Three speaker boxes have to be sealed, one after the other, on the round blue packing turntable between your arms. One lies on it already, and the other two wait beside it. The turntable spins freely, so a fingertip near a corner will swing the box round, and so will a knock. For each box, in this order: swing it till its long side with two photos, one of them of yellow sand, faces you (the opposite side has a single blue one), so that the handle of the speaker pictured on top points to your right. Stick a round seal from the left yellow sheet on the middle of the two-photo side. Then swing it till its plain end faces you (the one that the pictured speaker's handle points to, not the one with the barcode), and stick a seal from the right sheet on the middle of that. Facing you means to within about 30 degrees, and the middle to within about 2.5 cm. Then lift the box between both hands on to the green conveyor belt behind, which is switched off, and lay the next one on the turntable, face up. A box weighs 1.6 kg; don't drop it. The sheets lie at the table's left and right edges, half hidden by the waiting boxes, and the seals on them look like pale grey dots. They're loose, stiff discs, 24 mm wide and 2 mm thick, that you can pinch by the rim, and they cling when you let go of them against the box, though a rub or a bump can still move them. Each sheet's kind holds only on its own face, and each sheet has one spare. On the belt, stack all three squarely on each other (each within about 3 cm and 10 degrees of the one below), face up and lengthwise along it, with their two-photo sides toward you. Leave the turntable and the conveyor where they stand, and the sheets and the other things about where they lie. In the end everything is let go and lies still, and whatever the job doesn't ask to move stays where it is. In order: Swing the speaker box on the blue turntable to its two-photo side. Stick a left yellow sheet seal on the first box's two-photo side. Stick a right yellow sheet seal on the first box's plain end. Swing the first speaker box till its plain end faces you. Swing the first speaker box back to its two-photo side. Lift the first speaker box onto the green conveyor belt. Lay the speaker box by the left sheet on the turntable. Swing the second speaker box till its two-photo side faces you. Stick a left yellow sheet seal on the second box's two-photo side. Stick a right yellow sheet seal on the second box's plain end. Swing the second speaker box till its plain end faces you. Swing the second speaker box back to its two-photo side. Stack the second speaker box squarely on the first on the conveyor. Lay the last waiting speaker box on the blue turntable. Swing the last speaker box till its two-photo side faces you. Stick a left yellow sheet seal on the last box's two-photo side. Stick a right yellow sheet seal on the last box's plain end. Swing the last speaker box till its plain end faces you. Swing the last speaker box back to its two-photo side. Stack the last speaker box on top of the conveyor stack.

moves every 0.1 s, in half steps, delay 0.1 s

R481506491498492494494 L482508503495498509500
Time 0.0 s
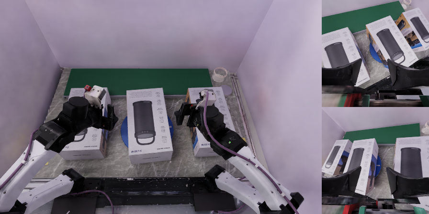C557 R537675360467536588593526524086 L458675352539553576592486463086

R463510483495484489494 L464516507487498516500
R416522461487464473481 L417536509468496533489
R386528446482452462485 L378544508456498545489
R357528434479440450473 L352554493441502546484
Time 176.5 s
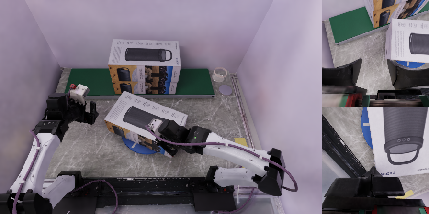C557 R520706332456583534555495583000 L431692368527555579595500468084

R571512550498538512500
R543510536495526504500 L500502504504498498500
R525510524493516503500 L501506508506498498500
R517494499493506505514 L501520523516494496500
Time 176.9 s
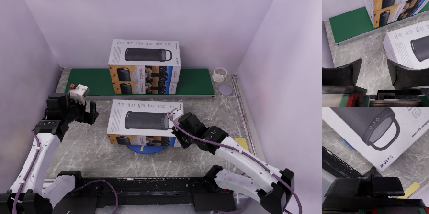C557 R534706342463579548575495566000 L431692368527555579595500468084

R516482482496500506507 L503536538521490493500
R539470484504498509517 L504548550530486489500
R563462491510500513508 L504538566538484488500
R588464509515500515526 L502530577547482487500
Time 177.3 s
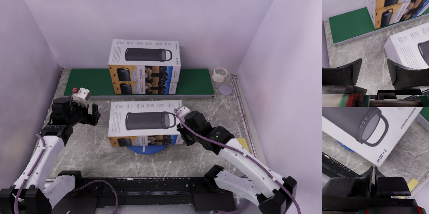C557 R540702345466576555581494559013 L431701372525550583596500471084

R593476515515494515518 L500522582551482487500
R571496531514486513525 L504514581555482486500
R543510545514478513514 L506508576559484486500
R494516574522472517517 L513502562561486485500
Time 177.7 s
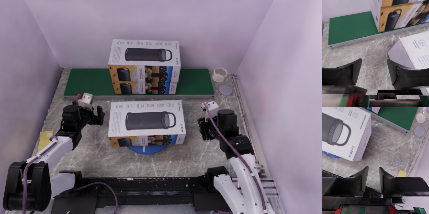C557 R563696352476565572591489540042 L432714381521538590598499478084

R466510601530474520509 L518496547562488487500
R449504617539480520513 L516474532556492489500
R450494623546488522508 L512452523553494491500
R450486614550494527512 L503432518544494492500
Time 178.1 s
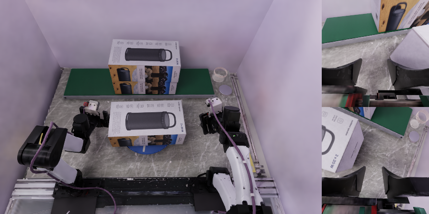C557 R567702365475558577591488539059 L435725386519525595598499481084

R451478605554500530508 L500436511534496492500
R453474589554502531513 L499454503521496493500
R452474577553502534508 L499474498511498495500
R453474559554502536512 L498486494507498497500
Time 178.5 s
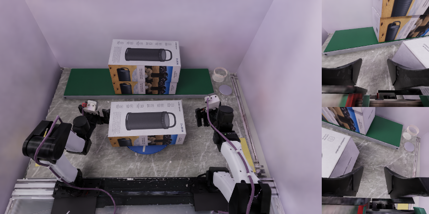C557 R565705379476540589594488531073 L436718389518510598598500482084

R451472549555500538507 L500490494
R445478545556496535507 L500492494
R440480547554492531500 L501496497
R439476545549488525500
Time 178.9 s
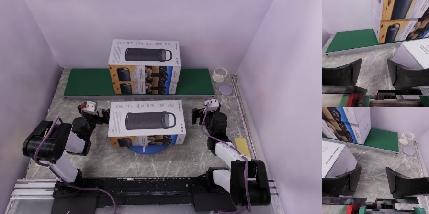C557 R563711386480521596597494522083 L435717388517508598598499483084

R441464540548486521500
R448444526544486516500
R454442510534484514500
R458450498524482510500
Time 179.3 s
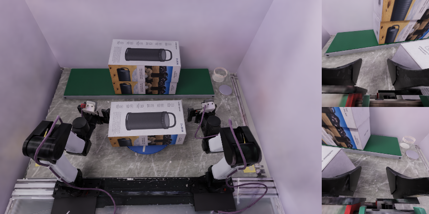C557 R560713392482507598598496519084 L436716388517507598599499483084

R460466493514482507500
R459484491507482506500
R459492491504482505500
R463496489502482504500
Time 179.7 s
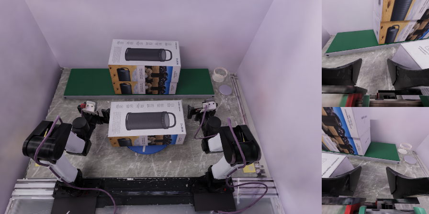C557 R559708393481497598598497519084 L436716388517507598599499483084

R473502492499486503500
R482506493496490502500
R488506496498494501500
R493504499
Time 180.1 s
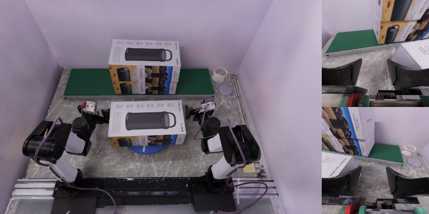C557 R556707392476497597597498524084 L436716388517507598599499483084

R499504498
R502504499
R503504501
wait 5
R497502508500498500500 L500502496498498501500
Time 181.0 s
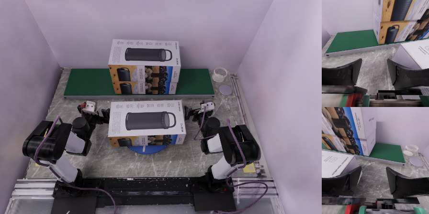C557 R555708392474497597597498526084 L436716388517507598599499483084

R488500514500494500500 L501502491498496501500
R470498512 L517502495
R455490512 L533496497
R452480509505494502500 L538490502501500497500
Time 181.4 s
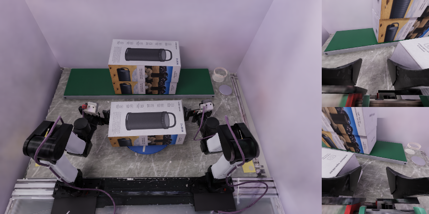C557 R553710392472500596596499528084 L438717387517508598599499483084

R463480509505494502500 L532488504503504497500
R427476496505472507500 L570480497504528494500
R391474483503452512500 L608472489507546491500
R359456468508434518500 L644448481515564485500
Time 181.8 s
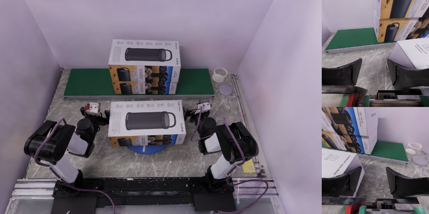C557 R552710392475500597597499525083 L438718387513509599599499487084

R328438453512418523500 L676426474522580480500
R331414454520420526500 L673402477529580477500
R334392457528420530500 L670380481537578476500
R337364458535422533500 L670352481547578472500
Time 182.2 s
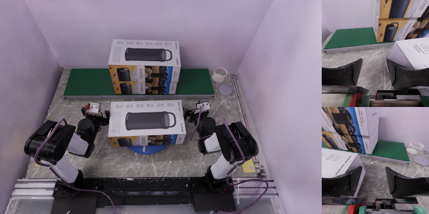C557 R551711392474500597597500526081 L439718387513509599599498487081

R337338458543420536500 L671324483554580469500
R335324459543420536500 L671310484554580469500
R336310460543420534500 L669296485554580469500
R338290460543420536500 L670276487554580469500
R337278458543420534505 L671264489554580469505
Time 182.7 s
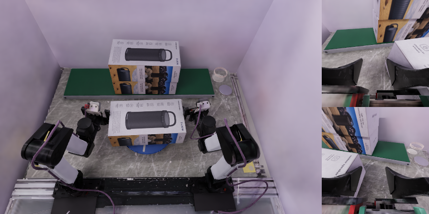C557 R550707393474500597597500526080 L439714387513508599599498487080

R337268458543420534505 L671254489553582471505
R336264456537420532505 L672250486549582471505
R336264456535420533505 L674250485545584472505
R337264453533420532505 L676250480543586473505
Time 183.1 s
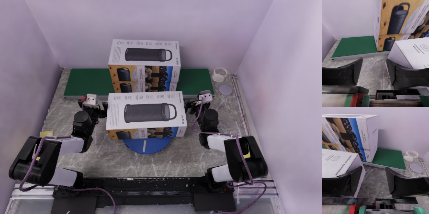C557 R550694396474496596597499526080 L439702390512504599599498488080

R336266450532418530505 L679252477541586474505
R335270448530418531505 L682256473539588475505
R334272446528418530505 L685260470539590475505
R331272443528418530505 L687260469537590474505
